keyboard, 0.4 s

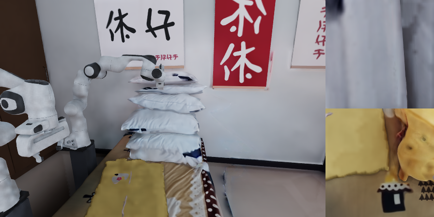R -453 331 573, 0 100 -2, -15 -2 -99, 78. L -1 92 1402, 15 18 97, -3 98 -18, 78. Camera 801, 0 25 97, 100 0 0

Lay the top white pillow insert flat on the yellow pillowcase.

L> d7 f10 w49
